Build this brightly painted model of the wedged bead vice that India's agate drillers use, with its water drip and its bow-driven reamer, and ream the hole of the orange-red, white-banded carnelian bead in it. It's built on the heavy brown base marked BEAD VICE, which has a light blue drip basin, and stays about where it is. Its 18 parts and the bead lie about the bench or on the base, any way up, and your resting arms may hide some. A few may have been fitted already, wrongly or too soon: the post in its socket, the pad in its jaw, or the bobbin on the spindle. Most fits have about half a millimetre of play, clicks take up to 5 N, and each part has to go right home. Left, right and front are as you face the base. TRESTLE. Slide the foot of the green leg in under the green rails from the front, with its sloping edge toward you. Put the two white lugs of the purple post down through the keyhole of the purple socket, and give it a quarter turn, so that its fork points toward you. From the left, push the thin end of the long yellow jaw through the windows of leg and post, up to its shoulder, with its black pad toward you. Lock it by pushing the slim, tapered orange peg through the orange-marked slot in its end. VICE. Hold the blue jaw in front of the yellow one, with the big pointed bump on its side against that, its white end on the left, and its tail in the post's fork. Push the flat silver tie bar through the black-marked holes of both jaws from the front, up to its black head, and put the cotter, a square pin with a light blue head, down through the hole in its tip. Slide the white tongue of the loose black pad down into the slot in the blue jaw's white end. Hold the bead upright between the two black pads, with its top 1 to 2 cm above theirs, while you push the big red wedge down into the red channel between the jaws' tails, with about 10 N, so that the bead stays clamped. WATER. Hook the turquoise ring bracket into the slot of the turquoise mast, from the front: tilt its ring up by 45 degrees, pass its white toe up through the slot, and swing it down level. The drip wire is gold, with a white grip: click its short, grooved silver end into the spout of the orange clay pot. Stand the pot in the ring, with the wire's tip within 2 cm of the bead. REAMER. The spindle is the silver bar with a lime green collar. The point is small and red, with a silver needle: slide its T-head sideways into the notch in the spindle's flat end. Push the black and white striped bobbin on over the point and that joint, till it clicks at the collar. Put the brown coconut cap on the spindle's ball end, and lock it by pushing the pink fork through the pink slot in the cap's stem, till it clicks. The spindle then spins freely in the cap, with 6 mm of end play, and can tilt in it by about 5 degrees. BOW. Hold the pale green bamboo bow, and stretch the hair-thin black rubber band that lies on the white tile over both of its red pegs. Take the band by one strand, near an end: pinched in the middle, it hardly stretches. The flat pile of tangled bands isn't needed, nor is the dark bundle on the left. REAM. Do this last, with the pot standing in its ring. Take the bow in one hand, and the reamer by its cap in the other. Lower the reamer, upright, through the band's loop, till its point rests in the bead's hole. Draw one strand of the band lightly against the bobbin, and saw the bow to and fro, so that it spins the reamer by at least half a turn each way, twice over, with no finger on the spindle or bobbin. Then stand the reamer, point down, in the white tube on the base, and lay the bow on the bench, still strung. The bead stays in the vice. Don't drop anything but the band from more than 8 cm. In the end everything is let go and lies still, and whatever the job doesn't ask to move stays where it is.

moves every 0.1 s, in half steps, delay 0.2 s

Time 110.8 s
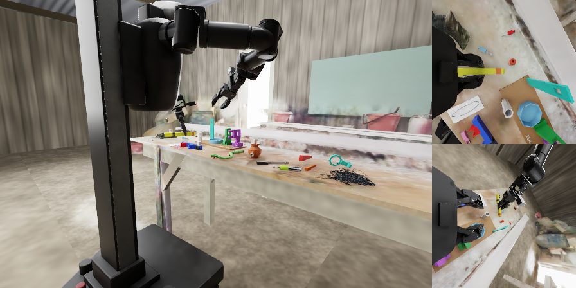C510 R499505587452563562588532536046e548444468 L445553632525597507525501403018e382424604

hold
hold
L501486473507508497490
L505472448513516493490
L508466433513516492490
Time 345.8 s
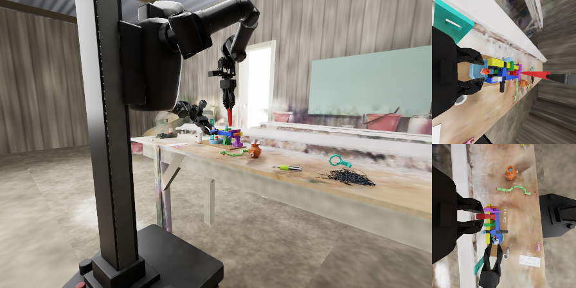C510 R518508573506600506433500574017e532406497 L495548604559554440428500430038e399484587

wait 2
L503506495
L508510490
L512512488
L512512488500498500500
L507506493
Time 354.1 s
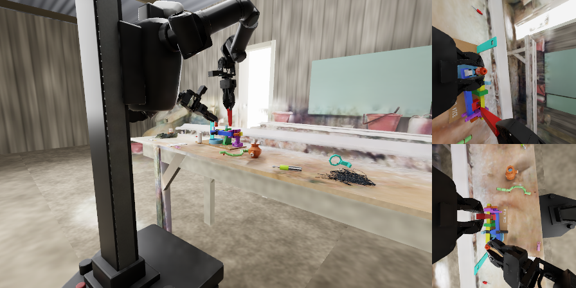C510 R518508573506600506433500574017e532406497 L500527602565554554563501423025e388512539

L500514498500498500490
L502510498
L501508496e490498512
L500504498e490498514
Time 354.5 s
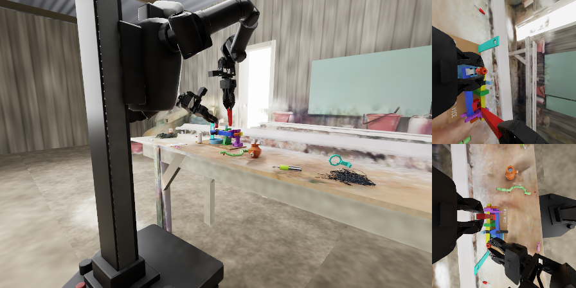C510 R518508573506600506433500574017e532406497 L500529601564553555565500424025e386512540

hold
hold
hold
hold
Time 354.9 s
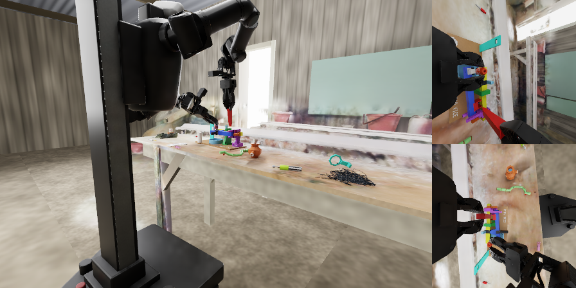C510 R518508573506600506433500574017e532406497 L500530601564554555565500424025e384512541

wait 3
L498504498
L495506497
L495512497
L498514498e477494531
L498516500e475492539
L497516505
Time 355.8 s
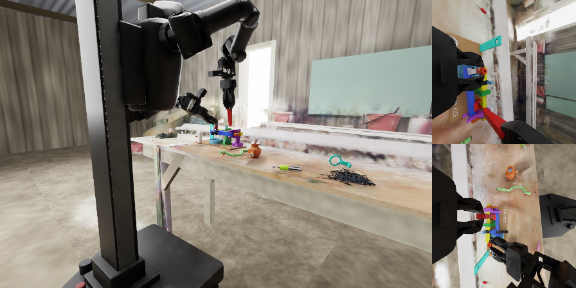C510 R518508573506600506433500574017e532406497 L500531600564553555565499424025e383512542

L500510500
L500510498e485492527
L500512500e482490536
L498512500
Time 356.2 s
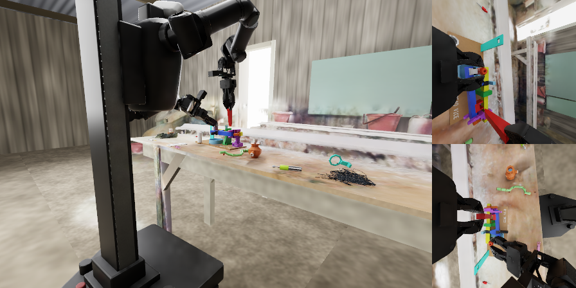C510 R518508573506600506433500574017e532406497 L499533601564553555566499425025e380511547

L499510496
L499508496e496496509
L499506496e496496509
L500504498
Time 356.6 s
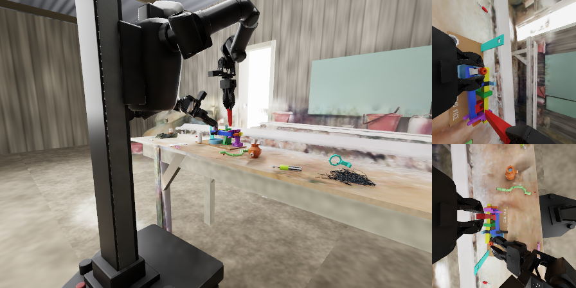C510 R518508573506600506433500574017e532406497 L499534601564553555566499425025e378509551

hold
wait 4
L500506498
L500510498
L500514498e484490525
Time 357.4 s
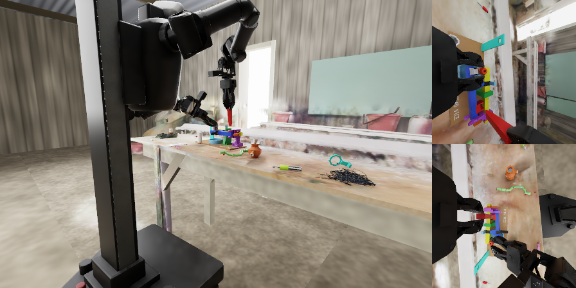C510 R518508573506600506433500574017e532406497 L499535601564553555566500424025e377509553

L500514500502502500490e482486534
L500514502
L502512500
L505506503
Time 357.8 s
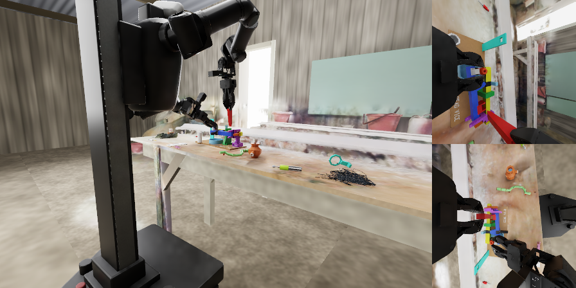C510 R518508573506600506433500574017e532406497 L499537601565553555565500424025e376508556

L507504507e497488529
L505500505e497488529
L503498504
hold
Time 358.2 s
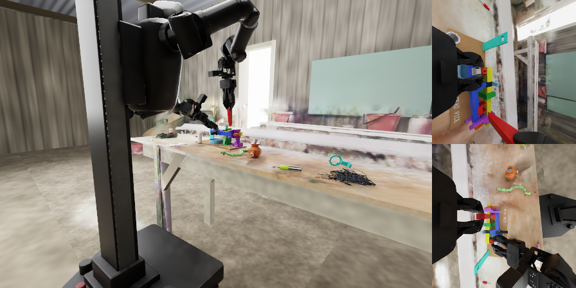C510 R518508573506600506433500574017e532406497 L500539601564553555565500424025e375507558

L502498502
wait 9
R501512506500504500490e499506506
R505534517500508500490e496518521
R505542517500508500490e495522525
R503526507e496514513
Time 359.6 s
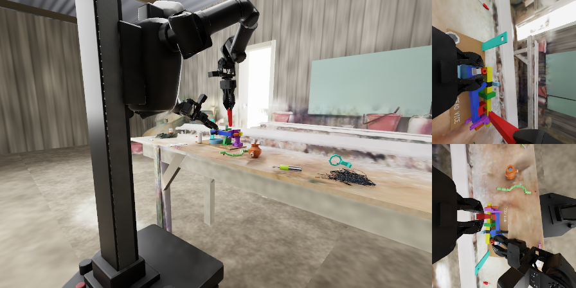C510 R519510575506600506434500575017e531407498 L500539602564553555565500424025e375506560

R502508502
hold
hold
hold
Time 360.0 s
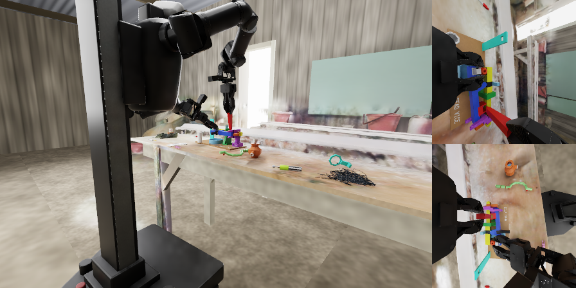C510 R519514576506600505436500577017e531409500 L500539602564553555565500424025e375506560

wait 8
L502498502
R500504500
R500506500500502498490
R500506500
R498506498
R500508498
R500508498
R498508498e507514497
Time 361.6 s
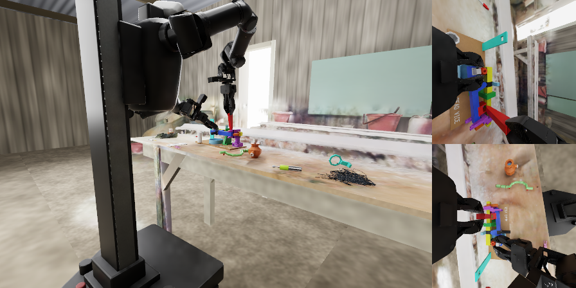C510 R519515577507600505437500577017e531410501 L500539602564553555565500424025e375506560

R498508498e509516496
R496508499
R498508498
R498506500
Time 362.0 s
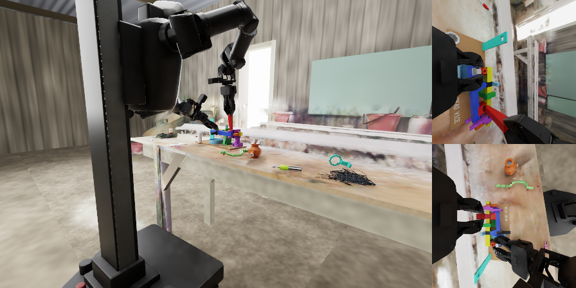C510 R520517576507600505437500577017e532412500 L500539602564553555565500424025e375506560

R498506500
hold
hold
hold
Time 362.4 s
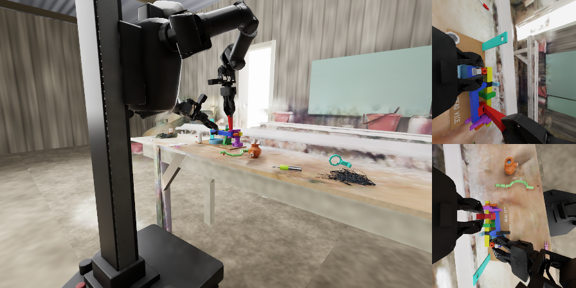C510 R519518576507600505437500577017e532413501 L500539602564553555565500424025e375506560

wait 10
R502508500
R504516501
R506522501
R506522501
R504522501
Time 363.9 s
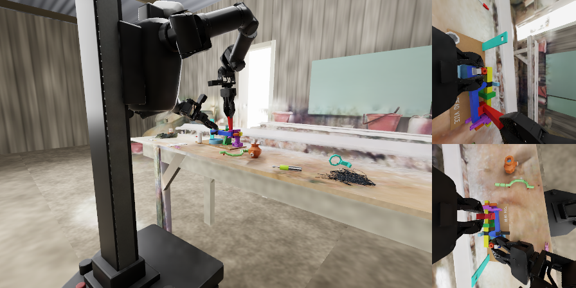C510 R519520577507600505436500577017e532414501 L500539602564553555565500424025e375506560

R504522499
R504514499
R504512499e508518499
R504516499e508520499
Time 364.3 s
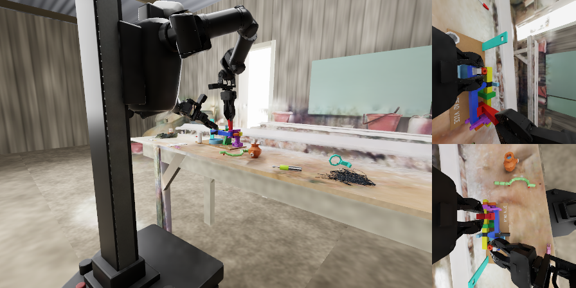C510 R520524577507600505436500577017e532416502 L500539602564553555565500424025e375506560

R502516500
R502514500
R502514498
R502514498
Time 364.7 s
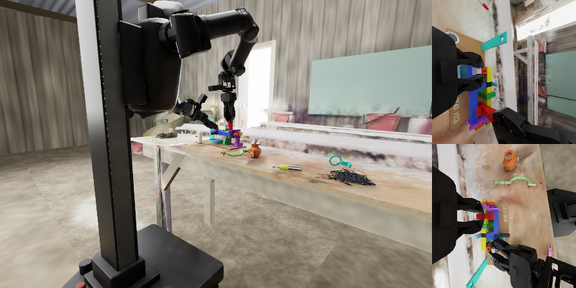C510 R520527577507600505436501577017e533418502 L500539602565553555565500424025e375506560

R502514498
R501516496
R501516496
R501516496
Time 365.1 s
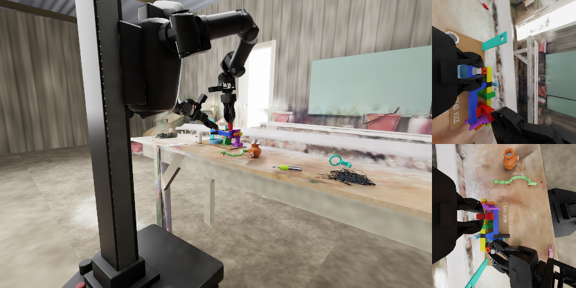C510 R520528577507600505436500577017e533419503 L500539602565553555565500424025e375506560

R501516494498500500490e506520499
R501518494e506522499
R501518494
R501516494
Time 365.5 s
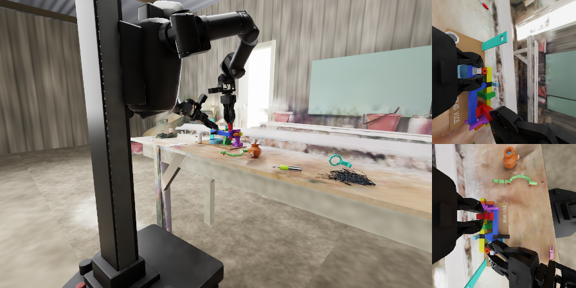C510 R520530576507600505436501577017e533421503 L500539602565553555565500424025e375506560

R500518492
R500518492
R500520492496500501490
R500518492
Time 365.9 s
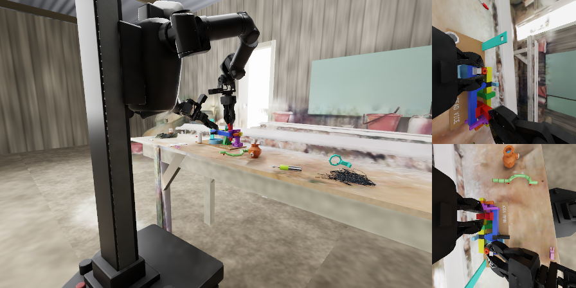C510 R520531576507600505436501577017e534422503 L500539602565553555565500424025e375506560

R500516492
R500514492
R500514492
R500514492
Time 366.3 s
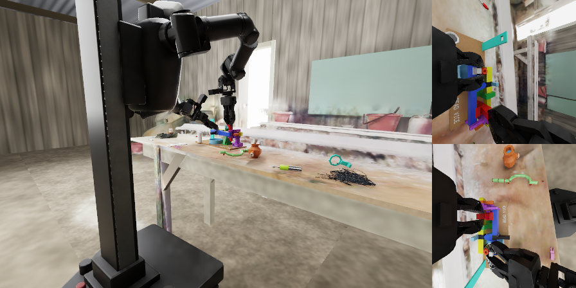C510 R520531577507600505436501577017e533423503 L500539602565553555565500424025e375506560

R500514490
R500514492
R500514492
R500514492
R500514492
R500514492
R500514490
R500514492
R500514492 L500498500500502498514
R500514492 L500498500500502498507
R500514492
R500512492 L496508503
R500512492 L496508503
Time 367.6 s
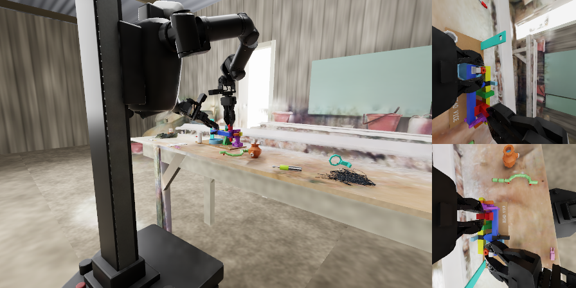C510 R520532576507600505436501577017e533423503 L501538601566552554564499423032e375506560

R500512492 L498504500
R500510492
R500510492
R500512492
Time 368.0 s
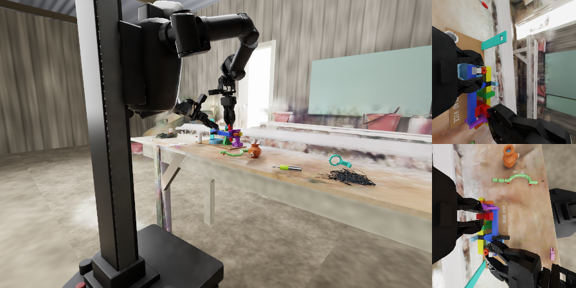C510 R520532576507600505436501577017e533423503 L500538602566552554564499423032e375506560

R500512492
R500510492
R500510492
R500512492
R500512492
R500510492
R500510492
R500512492
R500512492
R500510492
R499506494
R500502498
hold
R500504498
R499504496
R499504496
R500504498
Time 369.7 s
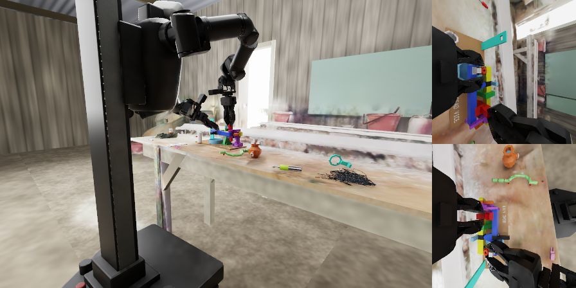C510 R520532577507600504436501577017e533423504 L500538602566552554564499423032e375506560

R500502498
R499504496
R499504496
R500502498
R500502498
R500502498
R499504496
R500502498
R500502498500500500517
R500502498500500500517
R502502498500500500515
R502496502500502500506
R502496502
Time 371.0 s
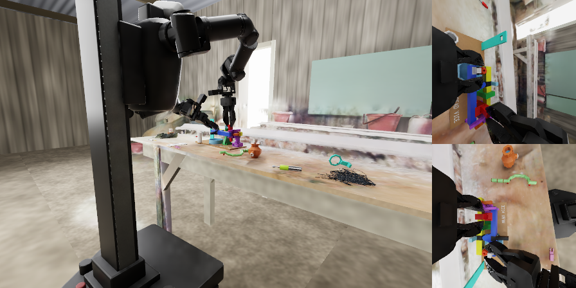C510 R519533576507600504436502577030e533423504 L500538602566552554564499423032e375506560

R503498504
hold
hold
hold
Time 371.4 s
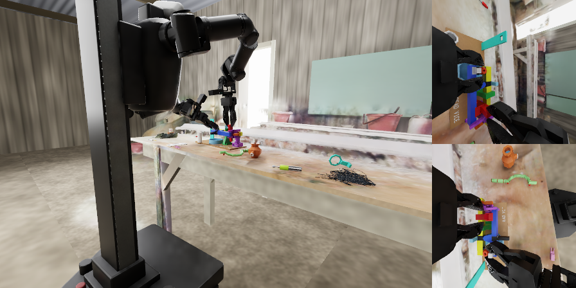C510 R520532576507600503437502577033e533423504 L500538602566552554564499423032e375506560

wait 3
R500500498500500500474
R500500498500500500474
R500500500500500500480
R502500500500500500490
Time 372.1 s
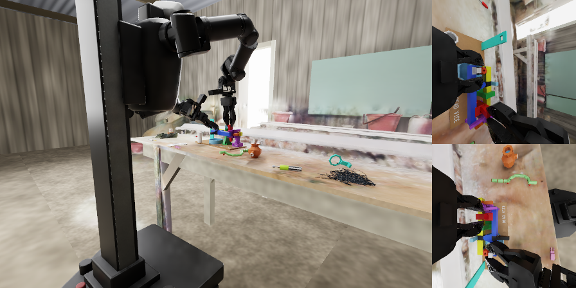C510 R520532576507600503437502577022e533423504 L500538602566552554564499423032e375506560

R502500500500500500490
R502500500500500500490
R500500500
R500500500
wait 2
R500502500
R500504498
R499506496
R499508494
R499510494
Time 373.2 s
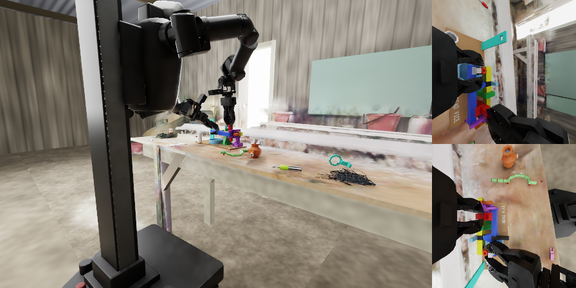C510 R520532576507600504437502577017e533423504 L500538602566552554564499423032e375506560

R499510492496500501490
R498512490
R496514491
R496514491e506516497
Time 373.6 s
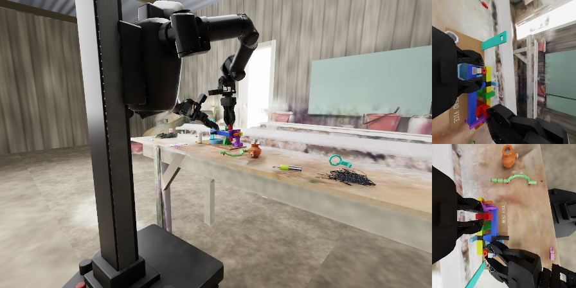C510 R520532576507600504437501577017e533424503 L500538602566552554564499423032e375506560

R496514491e506516497
R496514491
R498512490
R498512490
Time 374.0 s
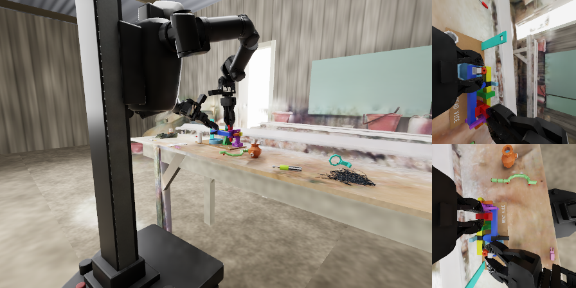C510 R520533576507600503437502577017e534425503 L500538602566552554564499423032e375506560

R498512490
R498512490
R498512490
R498512490
R498512490
R498512490
R498512490
R498512490
R499508494
R500502498
R500504498
R499504496
R497504496
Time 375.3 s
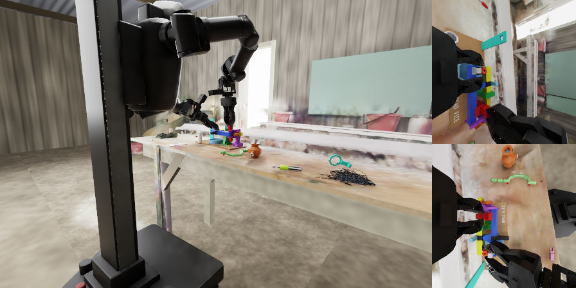C510 R520533576506600503437502577017e534425503 L500538602566552554564499423032e375506560

R499504496
R499504496
R499504496
R499504496
R499504496
R500504498
R500504498
R499504496
R499504496
R499504496
R499504496498500500517
R499504496498500500517
R500502498500498500514
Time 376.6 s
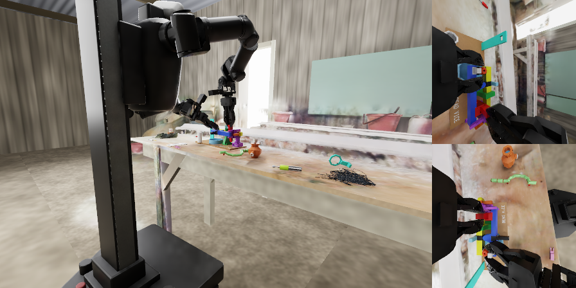C510 R520533576507600502437502577018e533425504 L500538602566552554564499423032e375506560

R499496504502498500506
R499496504
R501496504
hold
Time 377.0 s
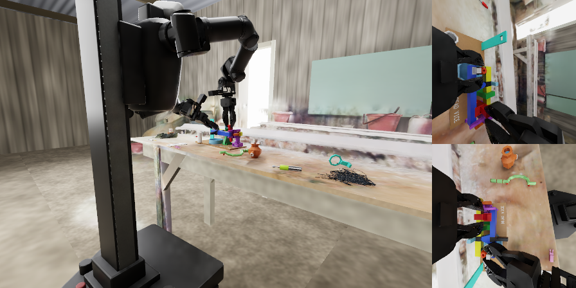C510 R519534575507600502436503577033e534425504 L500538602566552554564499423032e375506560

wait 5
R498476500e501488496
R496434499e503464485
R496422499e503458481
R498454502e502476489
R500488498
